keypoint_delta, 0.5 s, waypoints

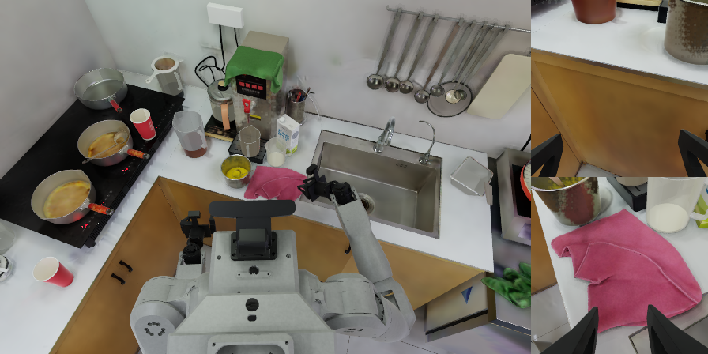R 143 1144 717, -63 56 54, 70 11 70, 37. L -286 1218 609, -3 36 93, 100 0 3, 90. Camera 1492, -1 83 55, 100 1 0

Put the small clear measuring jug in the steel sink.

R406444664517540465512529482 L500502499496500500505500500
